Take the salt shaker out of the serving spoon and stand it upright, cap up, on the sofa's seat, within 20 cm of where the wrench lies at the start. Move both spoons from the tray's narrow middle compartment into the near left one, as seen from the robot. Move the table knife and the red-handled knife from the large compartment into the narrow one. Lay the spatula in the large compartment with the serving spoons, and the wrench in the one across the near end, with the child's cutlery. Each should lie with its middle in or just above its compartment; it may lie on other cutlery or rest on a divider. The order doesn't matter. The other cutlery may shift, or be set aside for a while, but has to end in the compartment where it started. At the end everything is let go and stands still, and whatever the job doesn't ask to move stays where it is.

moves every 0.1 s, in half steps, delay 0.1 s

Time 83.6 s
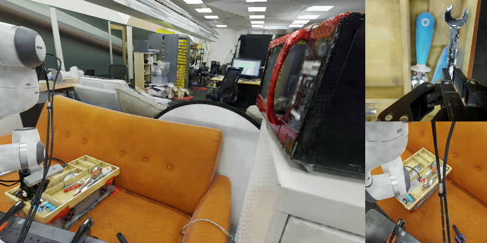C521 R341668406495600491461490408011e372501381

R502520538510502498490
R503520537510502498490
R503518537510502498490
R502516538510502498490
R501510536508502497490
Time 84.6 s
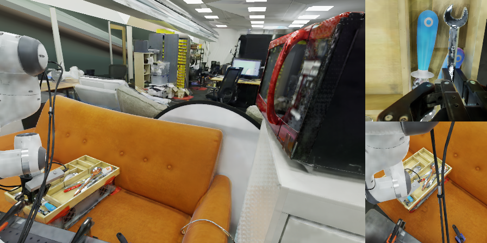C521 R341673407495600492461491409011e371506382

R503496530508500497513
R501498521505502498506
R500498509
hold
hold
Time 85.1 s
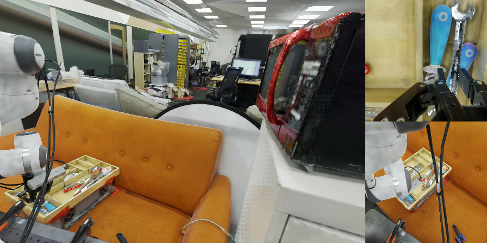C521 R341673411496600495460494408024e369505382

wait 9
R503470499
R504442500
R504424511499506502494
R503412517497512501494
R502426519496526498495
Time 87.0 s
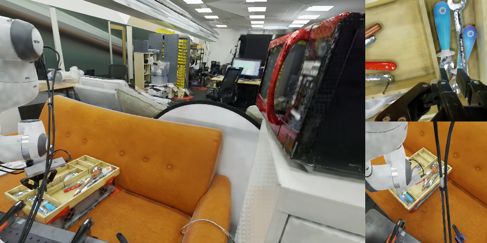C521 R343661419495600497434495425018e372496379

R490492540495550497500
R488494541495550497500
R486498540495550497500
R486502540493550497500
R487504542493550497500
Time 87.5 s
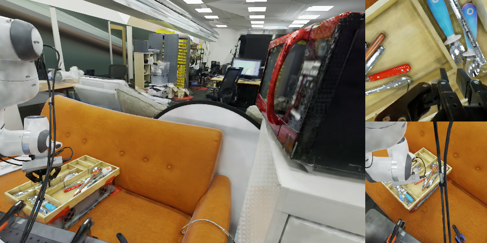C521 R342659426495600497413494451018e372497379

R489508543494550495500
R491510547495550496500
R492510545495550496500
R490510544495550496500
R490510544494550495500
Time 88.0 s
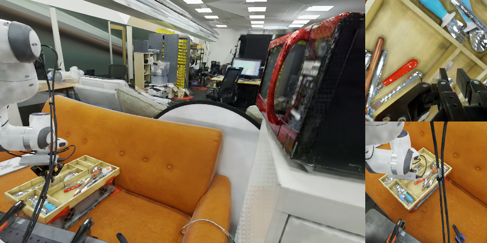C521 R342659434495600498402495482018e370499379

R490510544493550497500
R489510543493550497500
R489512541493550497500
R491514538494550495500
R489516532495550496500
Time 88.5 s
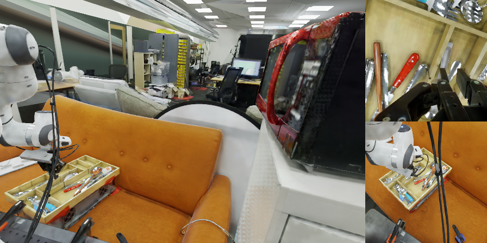C521 R342659442495600497401496515018e367502379

R489518528495548496500
R490524522495534497500
R490526517495520497500
R491528515495510497500
R491528514496504498500
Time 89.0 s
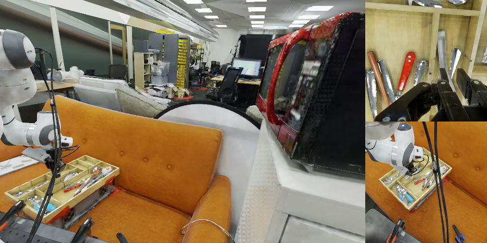C521 R341661446496600498407497536018e364505380

R491526514
R490526511
R491522509
R492516507
R494512504
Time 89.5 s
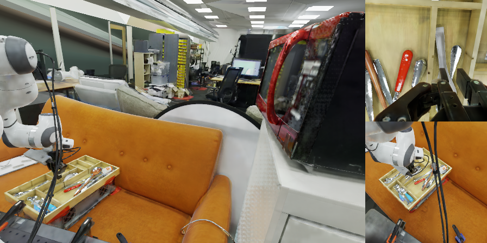C521 R341665448496600498407497536018e364509381

R493508501
R493506501
R494506499
R494506499
R496504500
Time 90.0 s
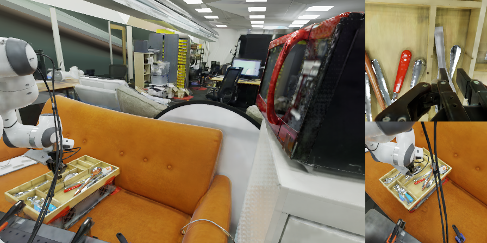C521 R340665448496600497407497536018e364510381

hold
hold
hold
hold
hold
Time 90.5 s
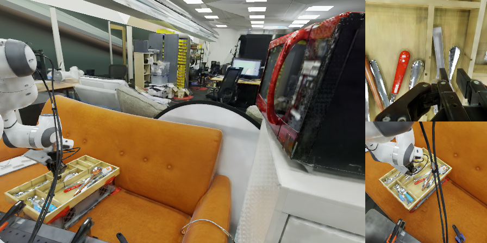C521 R340666448496600496407498536018e363511381

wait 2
R502518501500498500500
R501534503500496500500
R502538505
R501542507500494500500
R501540507501494503500
R500530509501494503500
R499526506501494503500
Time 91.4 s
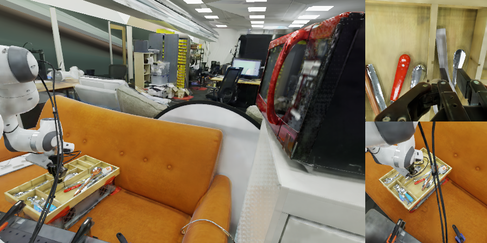C521 R340672447497600495407499536018e362516382

R498524508501494503500
R499520506501494503500
R500520504501494503500
R498520504501494503500
R498520504503494504500
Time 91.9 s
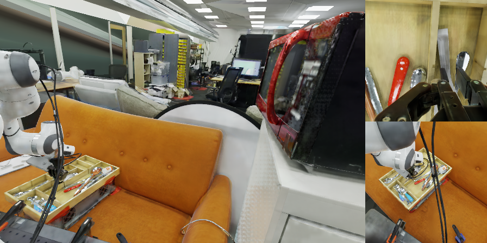C521 R340675447497600495407499536018e362519383

R499522502503494504500
R499518502503494504500
R499514502503494504500
R501510503503494504500
R500508504503494504500
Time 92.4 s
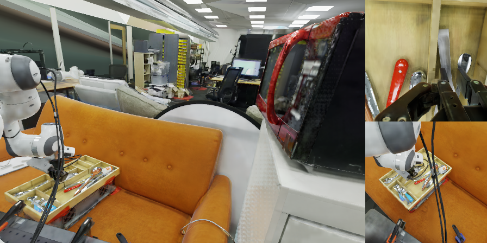C521 R340677447497600495406499535018e362521383

R501506503503494504500
R501502503
hold
hold
hold
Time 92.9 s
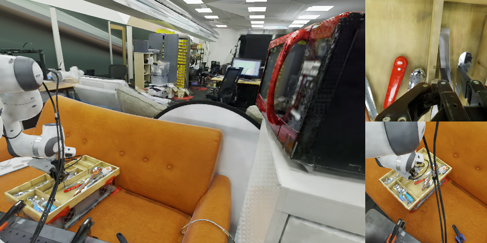C521 R340678448495600496406497533018e364521384

hold
R499502497
R499502497
hold
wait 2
R499502497499502497482
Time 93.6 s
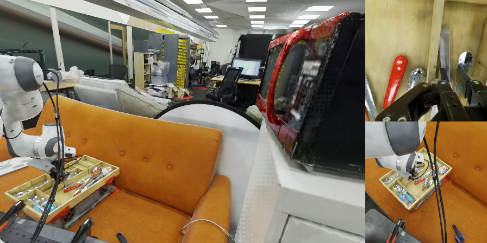C521 R340678448495600496406497533018e364521384

R499502497499502497482
R500502496499502497485
R500502496499502497494
R505504494
R505504494
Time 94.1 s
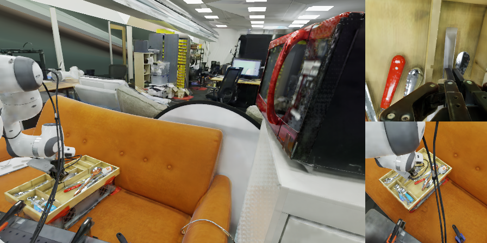C521 R339678448495600497405497532004e363521384

R505504494
R505504494
R505504494
R505504494
R507504494
R507504494
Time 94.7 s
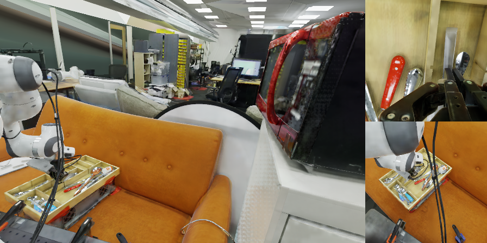C521 R339678448496600497406497533004e363520383

R507504494
R507504494
R506504496
R506504496
R506504496
R507504494
R507504494
R507504494
R507504494
R506504496
R506504496
R507504494
R506480496
R508458497
R508426497
R507394499
R484386488497498501497
R459390474
R453408469497496501497
R435432460496494500497
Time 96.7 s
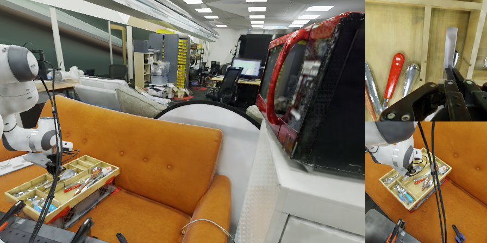C521 R336667447496600496406497533003e361513381

R426450456496492500497
R417460456497492501497
R435462469499494502497
R433466469498494504497
R433470473498494504497
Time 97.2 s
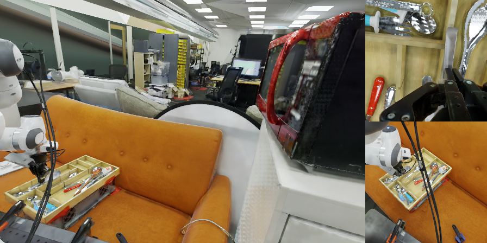C521 R322666438497600494404499530003e355510377

R430472474498494504497
R448472484498494504497
R459486489
R470498497
R475508502
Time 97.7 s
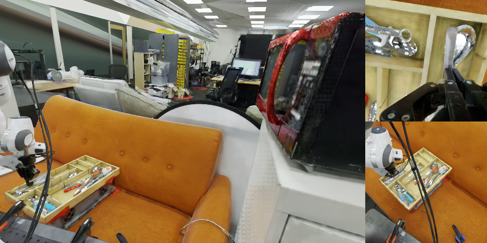C521 R314666433496600493404499527003e351511375

R476508509
R475508515
R475504519
R477502520
R478500523
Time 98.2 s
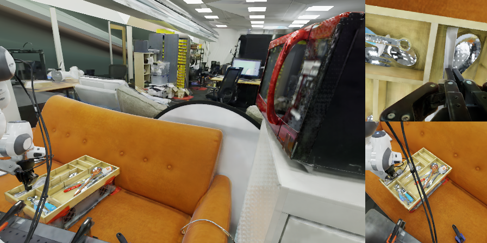C521 R314672430497600491404500527003e350514375

R478500523505500504497
R478500523505500504497
R478496523505498504497
R478490523505498504497
R477486525505498504497
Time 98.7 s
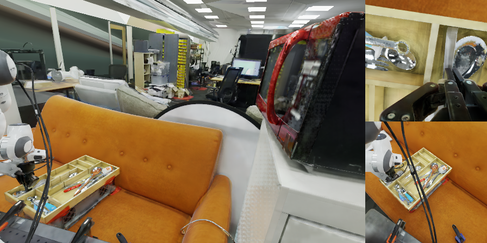C521 R314675430498600490404500527003e350517376

R479482526504498506497
R480480524504498506497
R481480522504498506514
R483482518505500504511
R490486513503500504510
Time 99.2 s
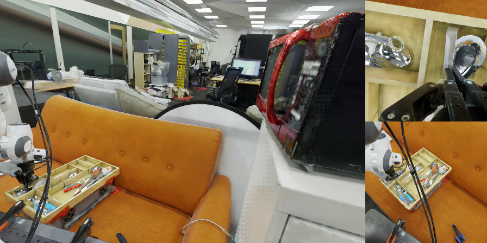C521 R312674432497600492404499527008e350517376

R496490505
R502492501
R504494497
R504494497
R503496495
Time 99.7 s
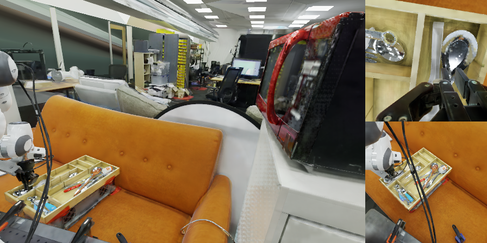C521 R311673434495600493404497527014e350517376

R503496495
R503498493
R503498495
R503498495
hold
hold
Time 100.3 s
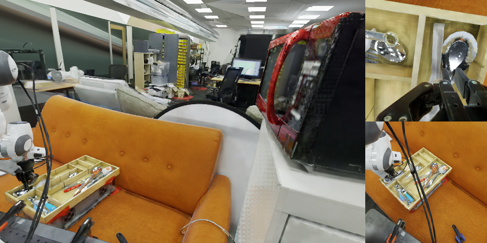C521 R311673433495600493404497527014e350517376

hold
hold
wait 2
R501470503
R502440505
R522428524500500500486
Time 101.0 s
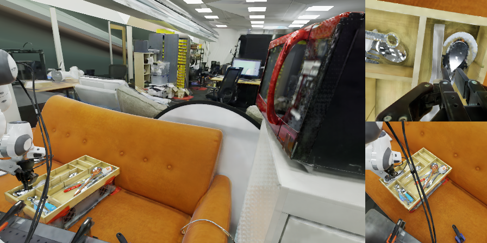C521 R311670433495600493404497527014e351515376

R542426537500504500486
R553442538497504496489
R569468546497504496500
R573488552497504496500
R576502560497506496500
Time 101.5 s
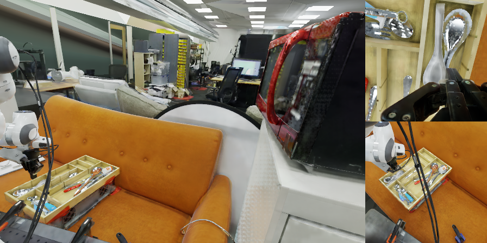C521 R318660442494600495405496530000e355508376

R558506547496504498500
R553508556496504498500
R552510564498504499500
R558514574499506497500
R548518562
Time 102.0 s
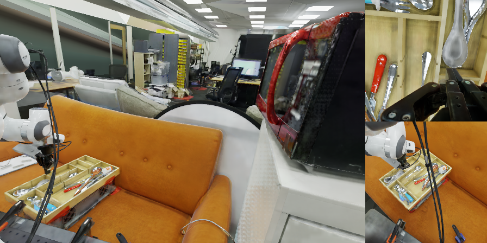C521 R330659451495600496406497534000e361508379

R551522566499504497500
R554524569498504499500
R559524576498506499500
R549524565
R551532566498504499500
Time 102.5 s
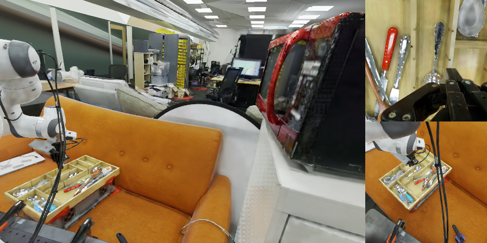C521 R341659461495600496408497538000e366512383

R552540569499504497500
R538538555
R521560541
R506578525
R498590514
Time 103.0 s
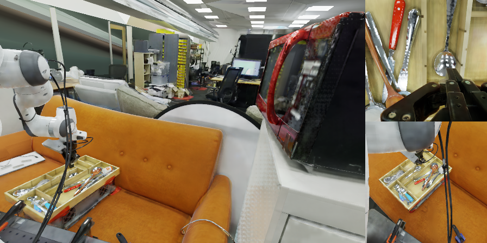C521 R347664468496600497409497541000e369520385

R495592511
R494580513
R493566514
R492556516
R492548516
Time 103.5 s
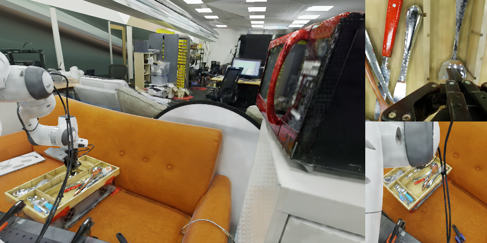C521 R347675468496600496408498540000e369529386

R493538514
R494530513
R493522510
R493518510
R499516506
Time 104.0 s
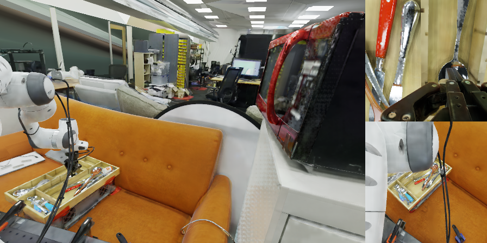C521 R347678469496600496408498540000e369533386

R504514502
R508512497
R512508497
R515506496
R519504493
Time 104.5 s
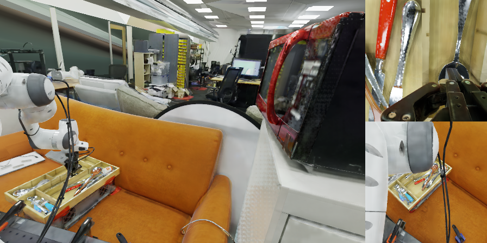C521 R348679468496600496408498540000e369534386

R519502491
R519500491
R516500490
R513500491
R511500492
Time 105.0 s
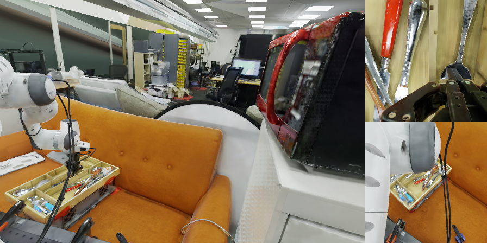C521 R350679468496600496409498541000e370533386

R509500491
R507484490499498502522
R507470490499498502522
R495464482499498502519
R488464474498500499511
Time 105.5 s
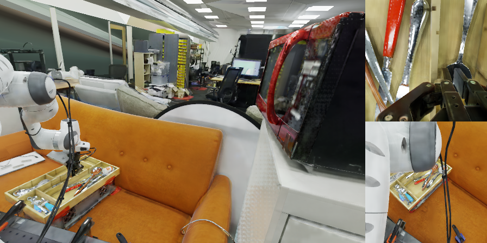C521 R349677468496600497408497540020e370531386

R488468468
R491476472
R490480475
R487482481
R488484483
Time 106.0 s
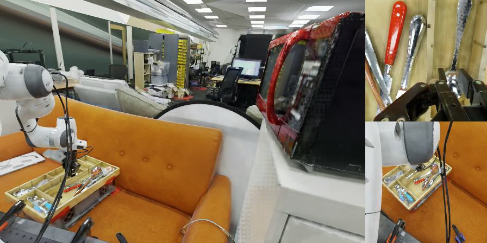C521 R347674464496600495408498539022e369526386

R485484484
R485484484
R484482486
R487484490
R492486494
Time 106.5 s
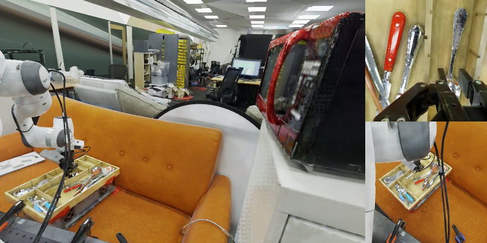C521 R345673461496600495407499538022e368524385

R495488496
R499490497
R498492499
R498494499
hold
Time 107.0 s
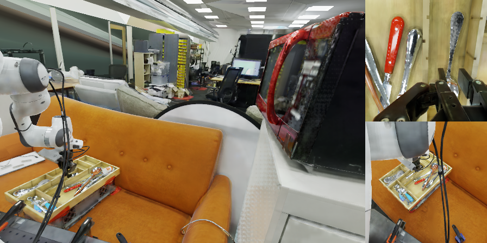C521 R344672461496600496408499540022e367522385

hold
hold
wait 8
R498516504
R499526506
R499528506
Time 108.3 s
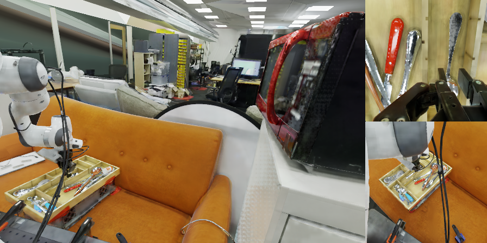C521 R344672460497600496409499540022e367522385

R498534508
R498536510
R495536511
R495536511
R495534511
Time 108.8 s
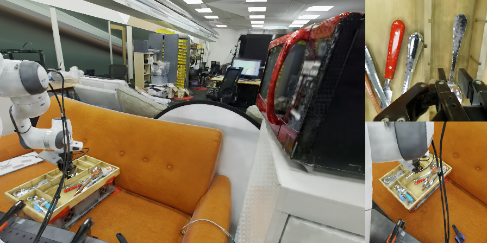C521 R345675460497600495408499540022e367525385

R495532511
R496532509
R495526511
R495522511
R495516511
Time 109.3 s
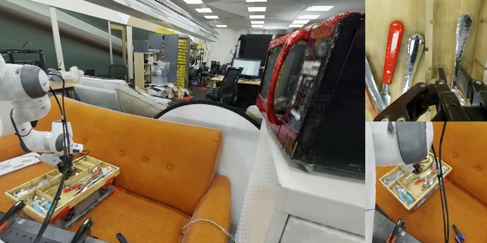C521 R345678459497600495408500540022e366528385

R495514511
R495512511
R496512509
R497510505
R498506504
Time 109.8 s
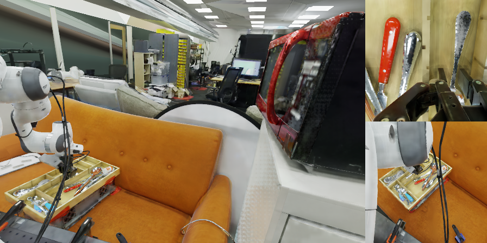C521 R344680461497600496408499540022e366529385

hold
hold
R499504497
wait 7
R501502498499500502477
R501504498499500502477
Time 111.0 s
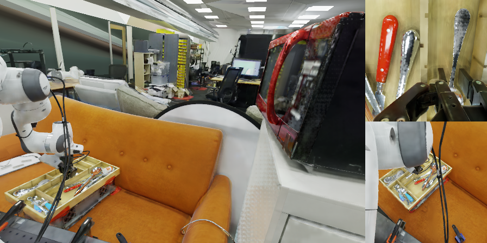C521 R344680461497600496408499540020e367530385

R500502496499500502480
R501496494499500502489
R501496494499500502489
R501496494499500502489
R501496494
R501496494
R501496494
R501496494
R501496494
R501496494
R501496494
R501496494
R501496494
R501496494
R501496494
R501496494
R501496494
R501496494
R501496494
R501496494
R501496494
R500474496
R502454496
R502424496
R504396497
R492380483
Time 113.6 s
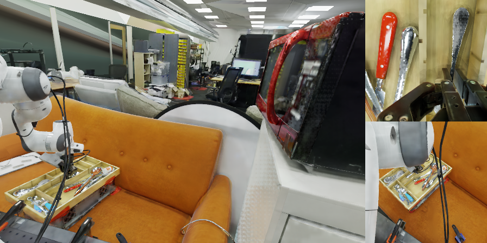C521 R344676463496600497409498541011e367527385

R481376465
R460400439493498501490
R443428418492500498490
R434450409492502498490
R431464408493502497490
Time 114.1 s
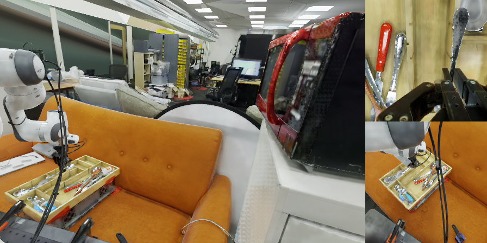C521 R336664458494600496408496540011e364516383

R430468414495502497490
R434466420
R436470426498504499490
R442476431
R453478440
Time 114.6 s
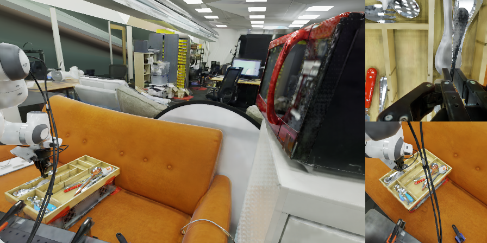C521 R321664445495600493409498540011e357513379

R470492455
R484500468
R495506478
R498508486
R501510489
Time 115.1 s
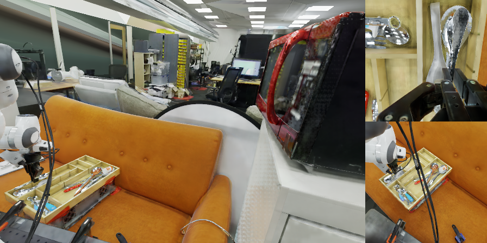C521 R316667440495600492409498541011e354513377

R499508493
R497508496
R496508500
R495508502
R494506504
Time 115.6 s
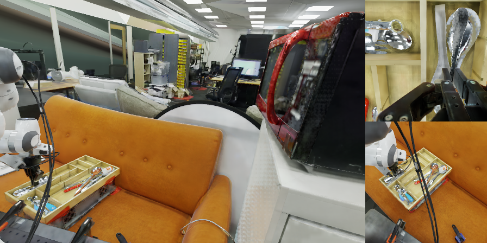C521 R316670438495600492409499541011e353516378

R494502504
R494496504
R494492504
R494488504
R495488502502502501514
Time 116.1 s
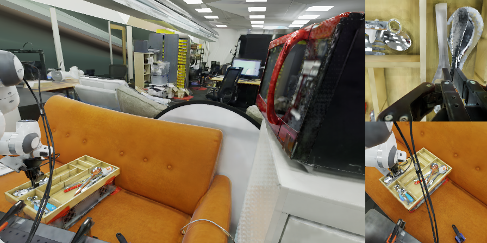C521 R316672438495600492409499541011e353517378

R495488502500502500507
R496488500500502500507
R498490499
R499490497
R502492496
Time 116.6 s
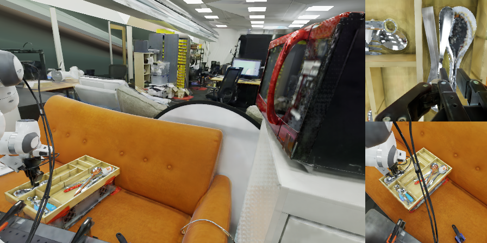C521 R315672439495600493409498542017e353517378

R504492497
R506494496
R506496496
R507496494
R507498494
